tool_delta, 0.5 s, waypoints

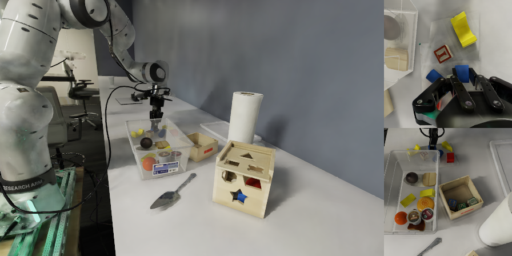R -186 341 950, -7 96 -28, -52 20 83, 31. Camera 374, 2 33 94, 100 -5 0

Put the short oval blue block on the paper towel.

R500504504498498498469
